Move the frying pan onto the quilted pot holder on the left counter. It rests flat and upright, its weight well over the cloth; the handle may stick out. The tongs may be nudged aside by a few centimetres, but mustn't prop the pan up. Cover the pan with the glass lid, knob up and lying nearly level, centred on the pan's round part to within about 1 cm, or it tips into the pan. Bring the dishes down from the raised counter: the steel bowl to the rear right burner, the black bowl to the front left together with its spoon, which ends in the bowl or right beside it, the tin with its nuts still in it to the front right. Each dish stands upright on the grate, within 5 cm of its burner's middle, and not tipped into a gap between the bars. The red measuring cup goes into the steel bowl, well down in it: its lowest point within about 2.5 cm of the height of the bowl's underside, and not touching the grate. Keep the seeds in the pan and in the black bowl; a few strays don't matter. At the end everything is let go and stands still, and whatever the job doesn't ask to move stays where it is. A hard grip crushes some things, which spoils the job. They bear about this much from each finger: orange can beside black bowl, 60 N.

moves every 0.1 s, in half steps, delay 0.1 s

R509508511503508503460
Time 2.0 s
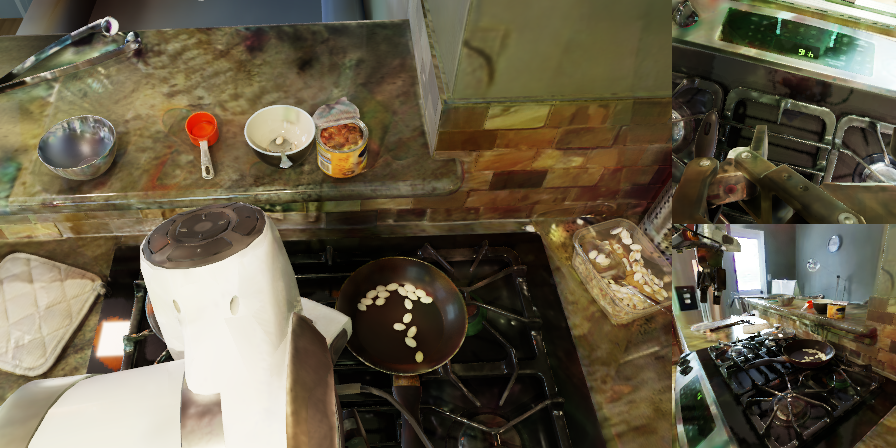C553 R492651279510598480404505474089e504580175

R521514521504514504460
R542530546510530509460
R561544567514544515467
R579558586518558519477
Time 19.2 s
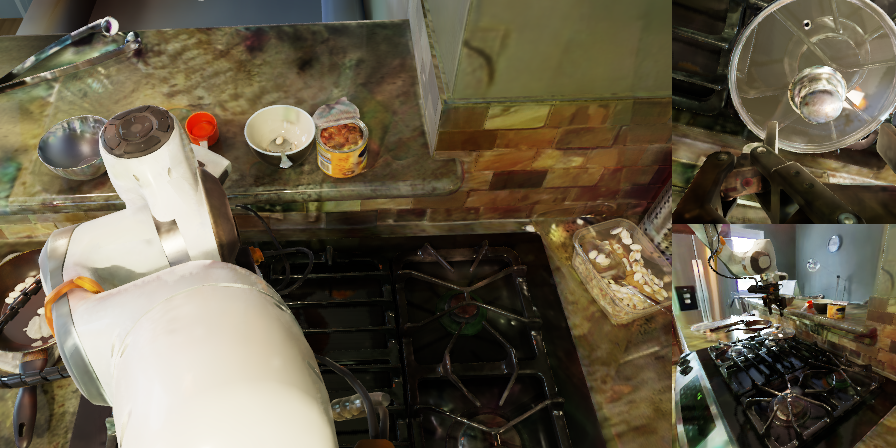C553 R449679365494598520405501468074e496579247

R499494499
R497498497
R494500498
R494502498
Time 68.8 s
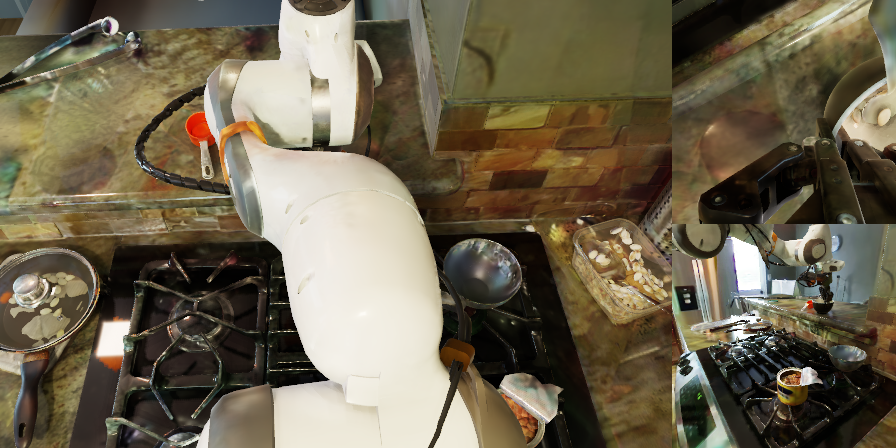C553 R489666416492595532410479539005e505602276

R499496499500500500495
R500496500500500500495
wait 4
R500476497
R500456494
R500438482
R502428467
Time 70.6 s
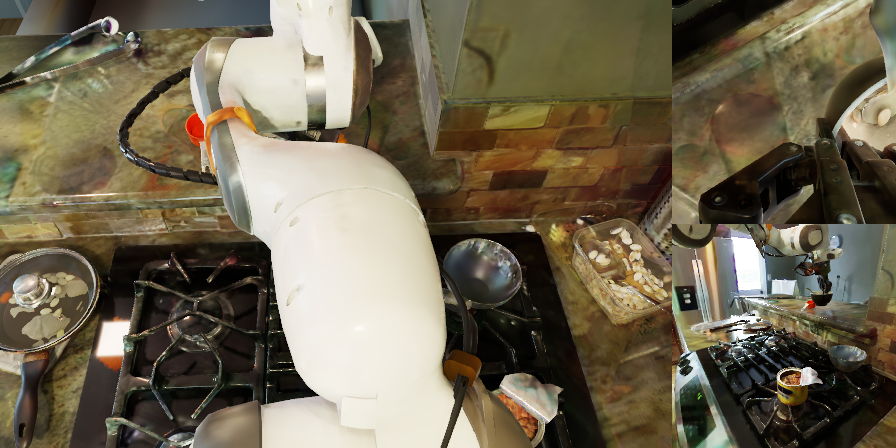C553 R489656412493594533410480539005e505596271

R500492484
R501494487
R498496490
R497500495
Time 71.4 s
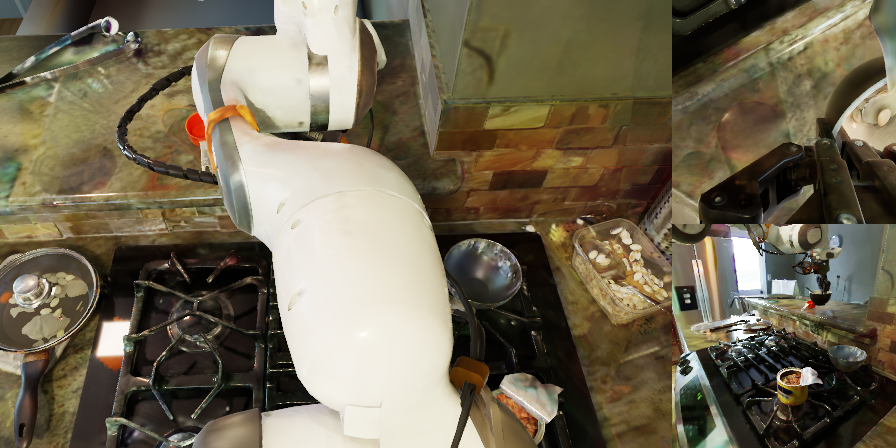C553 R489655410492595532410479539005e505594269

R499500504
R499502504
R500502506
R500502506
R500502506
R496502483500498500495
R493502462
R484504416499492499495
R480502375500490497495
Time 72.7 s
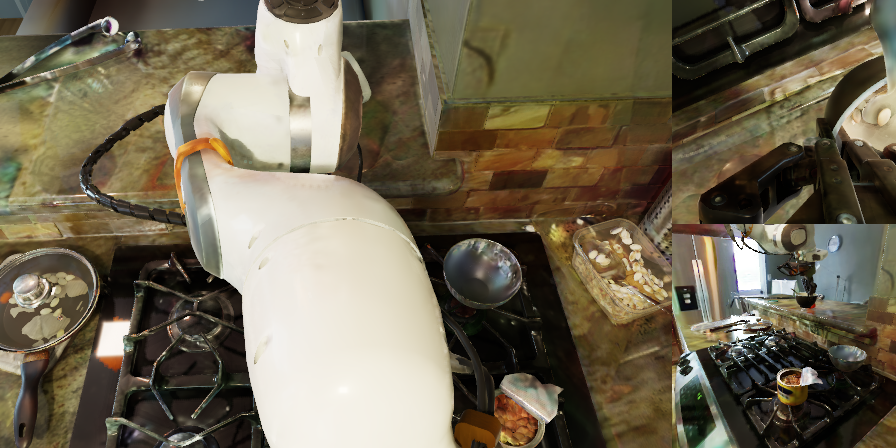C553 R480658386488596527407480529005e503582250

R471542285505486491495
R472546291505486491495
R472548296505486491495
R468546301507486493495
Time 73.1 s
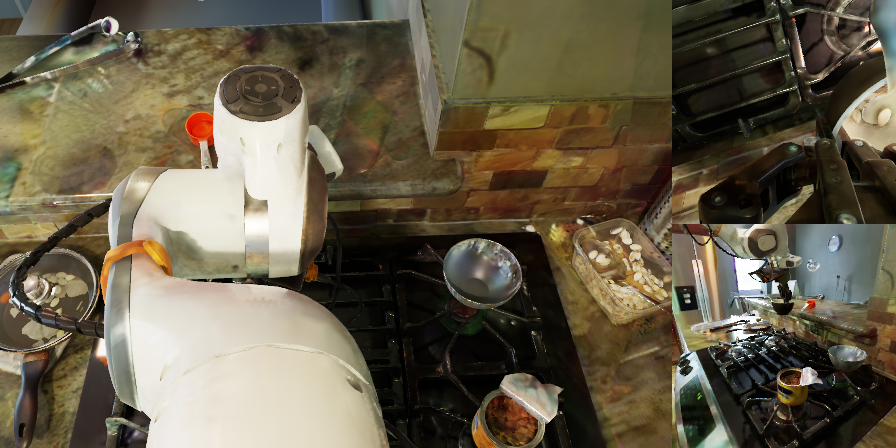C553 R473665357488596523404483521005e498573228

R464542308509486492495
R463540312509486492495
R467534324511486494495
R469530336511488494495
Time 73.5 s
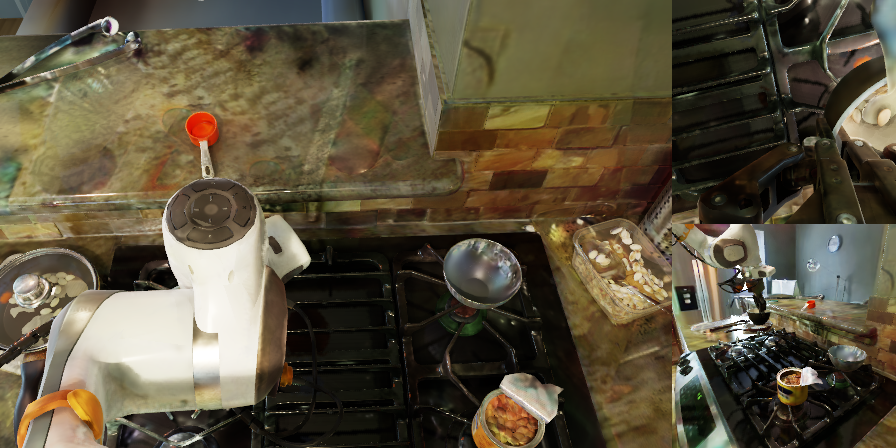C553 R465674330489597521402486513005e494572207

R476534361511490496495
R480538384511492496495
R490548421511494499495
R496554451511496499495
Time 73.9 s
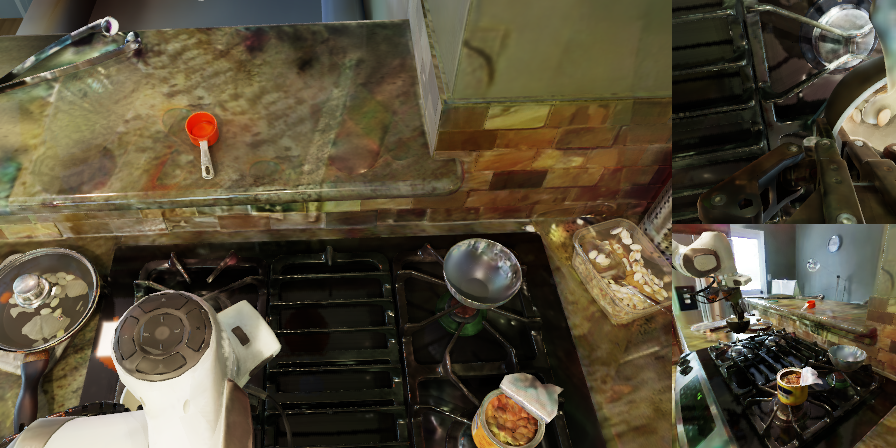C553 R460682310490597520401488507005e494574192

R500548479510498501495
R500542494508498499495
R498532506507498501495
R492528512507498501495
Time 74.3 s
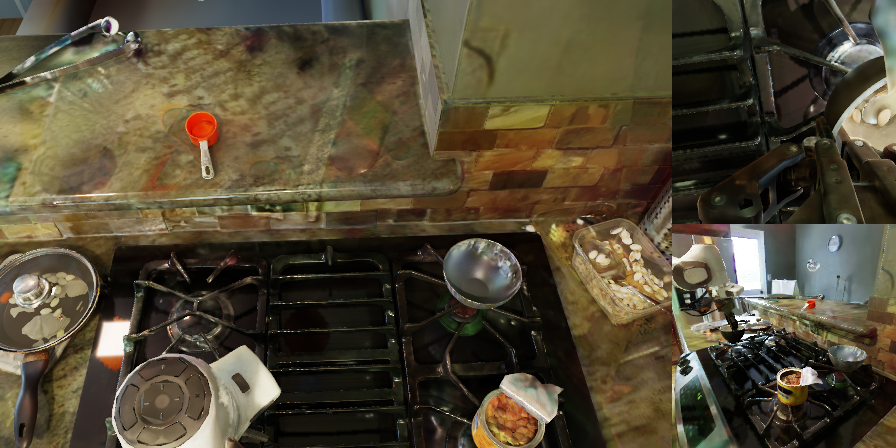C553 R461690306491597522401489507005e495575190

R488522513507500504495
R488518513507500504495
R488508513506500502495
R489500512506498502495
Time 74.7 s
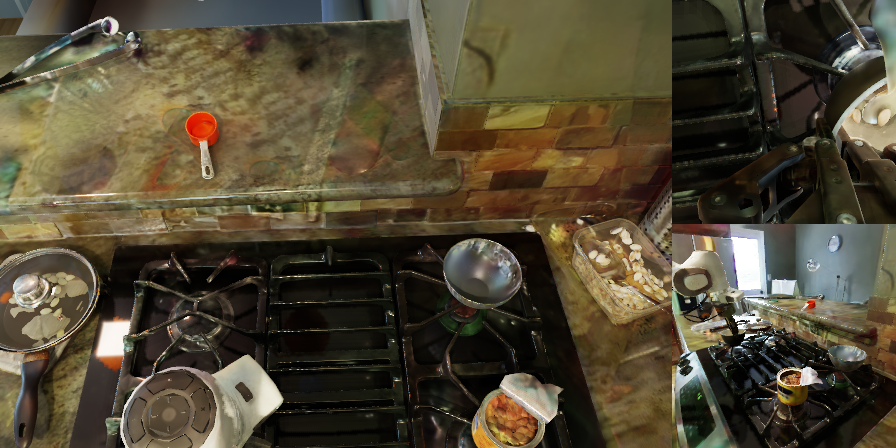C553 R461694306490597523401489507005e494574193

R489500509
R489500509
R491500508
R491500508
R492500506
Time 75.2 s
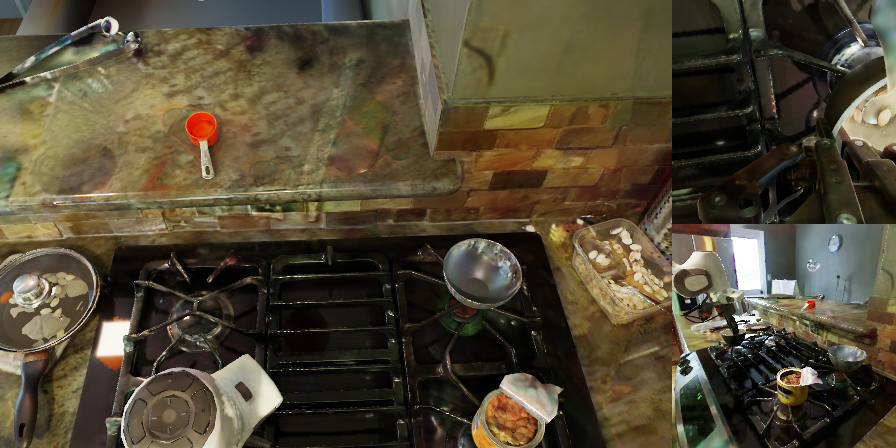C553 R461694307490597524401488506005e494574193

R493498505
R497498503
hold
hold
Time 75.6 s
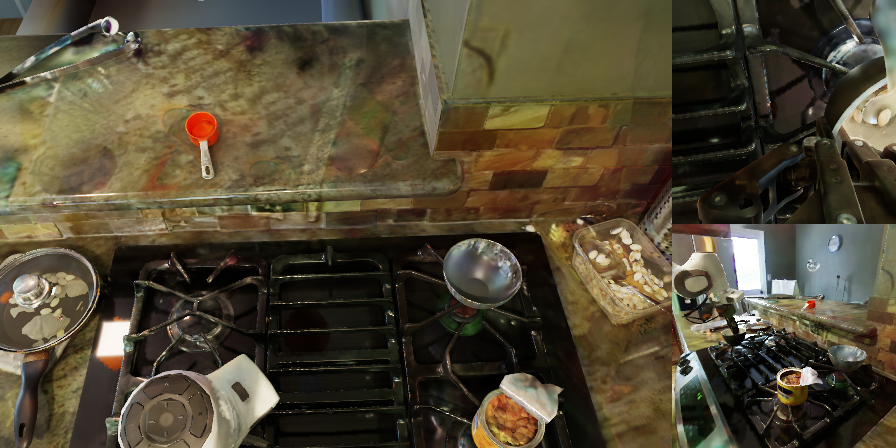C553 R460694307490596524401488505005e494574194

hold
R501498501500502500533
R501498501500500500533
R500498500500500500531
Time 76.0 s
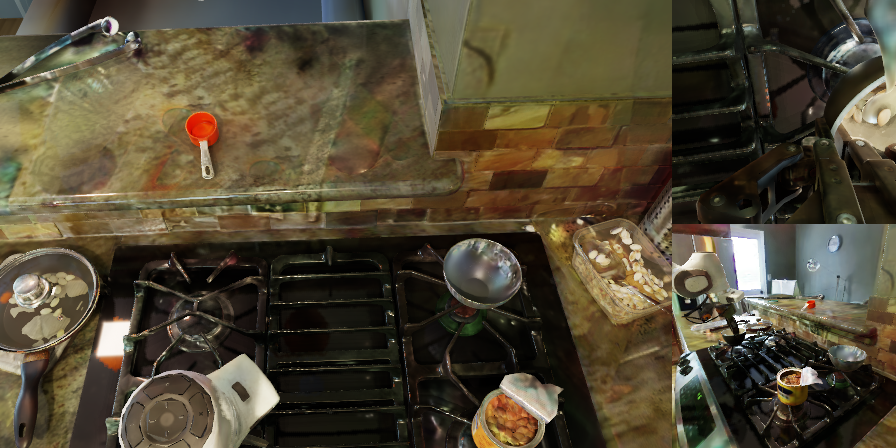C553 R460694307489596525401488506012e494574194

R501500499500500500521
R500500497500500500512
hold
hold
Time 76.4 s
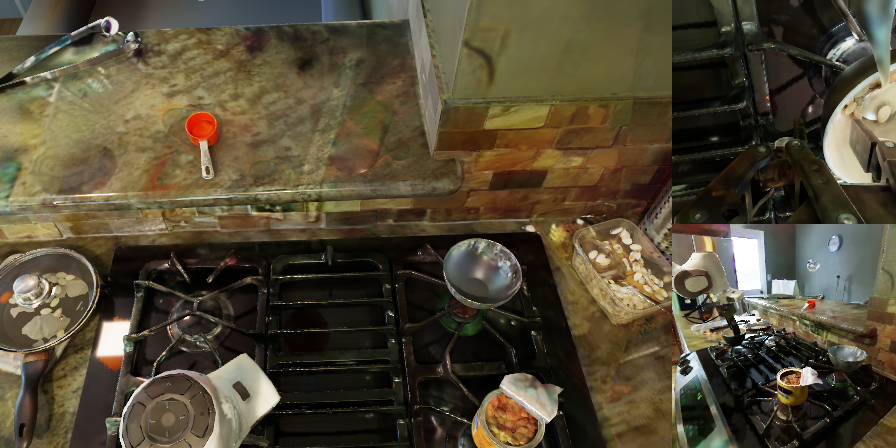C553 R460694307489596525401487506038e495574193

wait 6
R504482493
R505462488
R508424485
R509390484
R499388537504498498540
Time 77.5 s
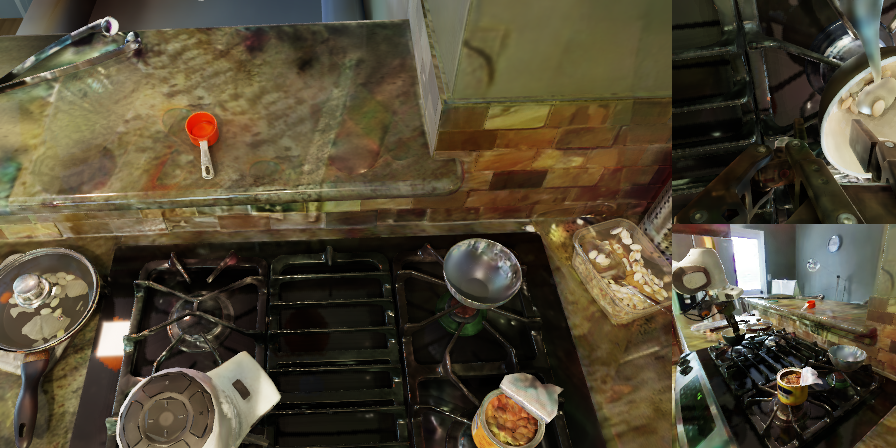C553 R460687306489596525401487506038e495575189

R491398591511494496540
R487430641514492493539
R486460672512490492530
R482480695512490492520
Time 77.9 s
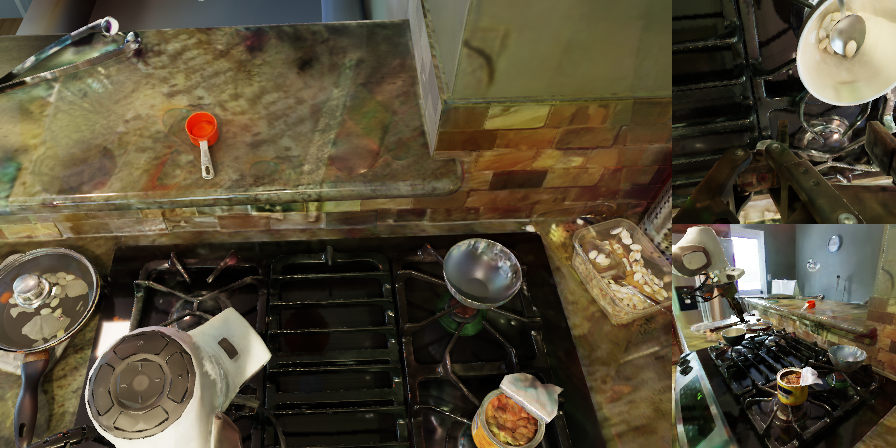C553 R459671319489593534401487502069e495575190

R474492707512490492511
R467494712514490493500
R463492713514490496500
R460488713514492499500
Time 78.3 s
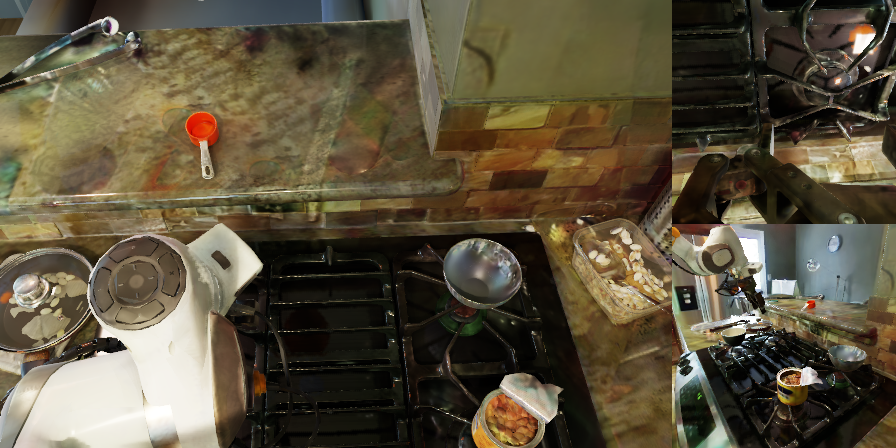C553 R456668345491590542400492495080e493572212

R462486715514492499500
R463484716516494500500
R465484717518494500500
R466486713517494502500
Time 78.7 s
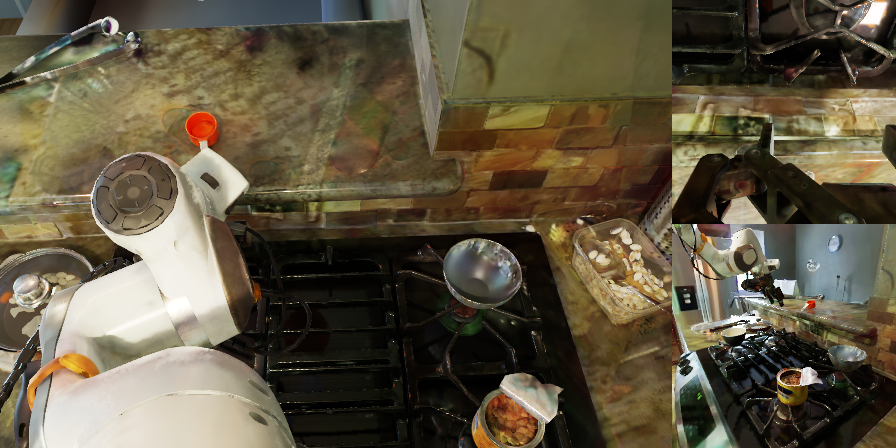C553 R452664372491586550401496489080e496575235

R470486711517494502500
R474490699516494500500
R476492687516496500500
R479498666513498498500
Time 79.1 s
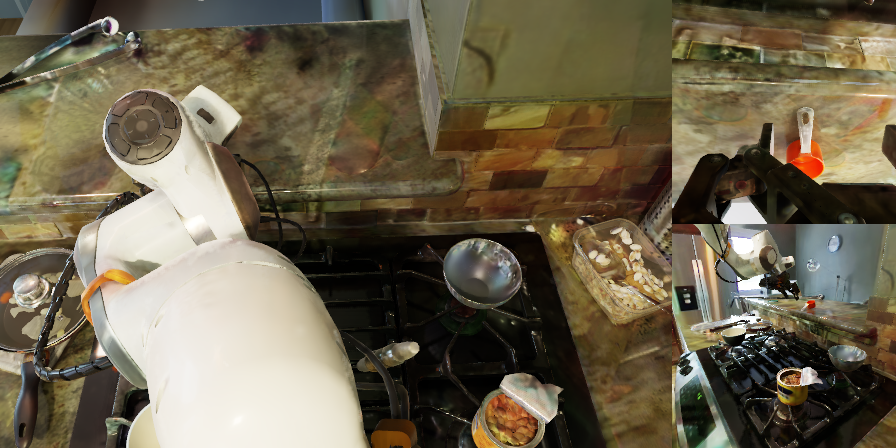C553 R447659397488581558401497484080e498583254

R485500650511498496500
R491502628508500497500
R495502611507500495500
R503506591504500496500
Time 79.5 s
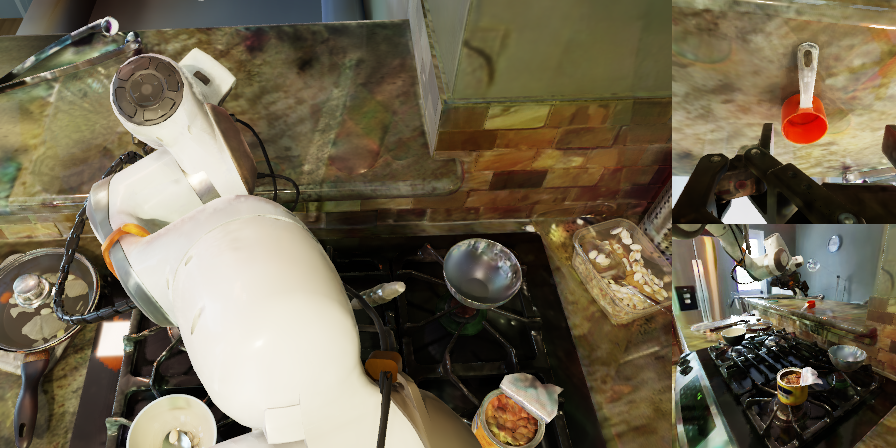C553 R444657414487577562402497482080e497592266

R506508575504500496500
R512510556
R515514540500502494500
R517514529498502493500
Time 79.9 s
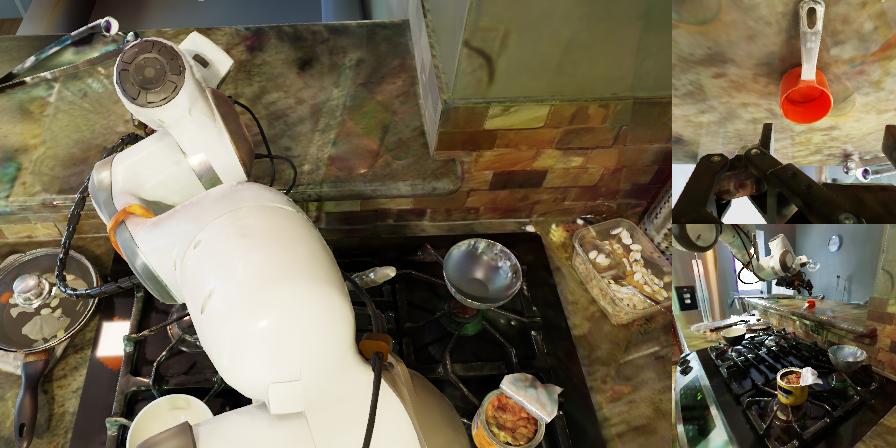C553 R442657420486576564402497481080e496597271

R517514523498502493500
R517514520498502493500
R518516519498502493500
R517516517
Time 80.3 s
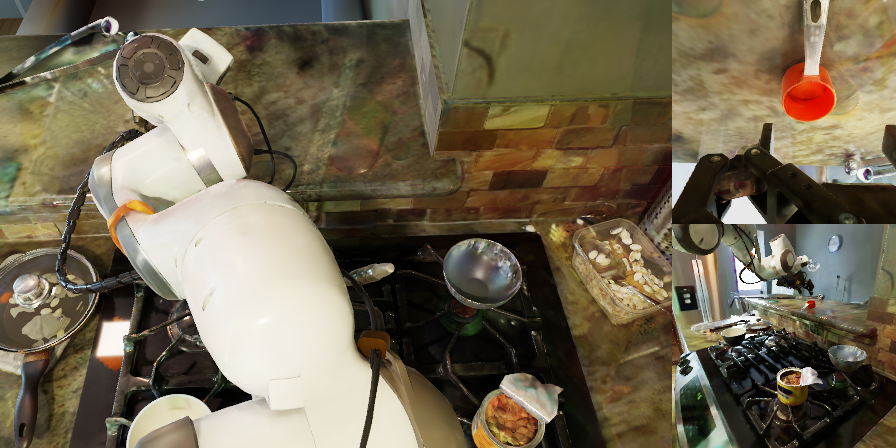C553 R443657422487576563402499481080e495599273

R511512512
R505506507
hold
R499496499
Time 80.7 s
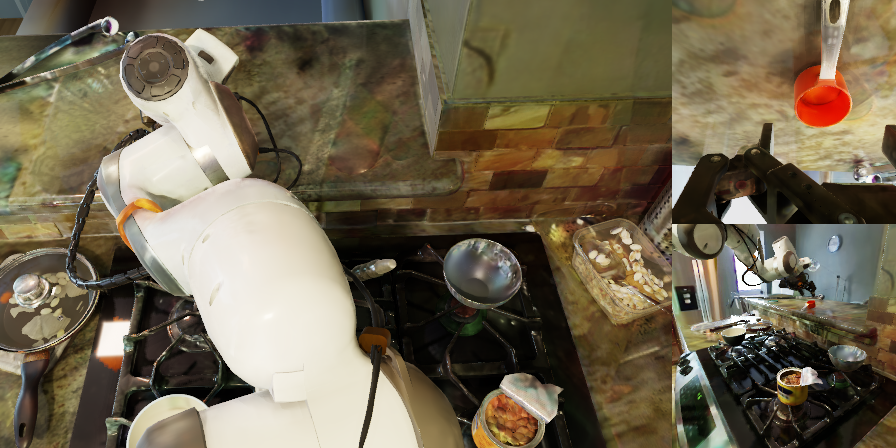C553 R445659424489577563402500482080e495600274

R498496496
R500498497
R501500496
R503500497
